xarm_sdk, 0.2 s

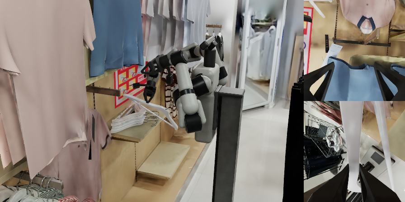R 363 -47 236, -9 68 -72, 42 -63 -65, 21. L 246 222 521, 90 -2 -43, -1 100 -8, 89. Camera -392 1670 929, 37 -87 -34, -92 -39 0
right.set_servo_cartesian([363.3, -47.5, 236.0, -138.2, -13.4, 22.1])
right.set_gripper_position(203)
left.set_servo_cartesian([246.2, 222.3, 520.8, -170.0, 64.1, -170.4])
left.set_gripper_position(843)

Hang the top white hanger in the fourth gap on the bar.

right.set_servo_cartesian([351.5, -21.9, 226.4, -127.5, -15.4, 10.5])
right.set_gripper_position(0)
left.set_gripper_position(841)
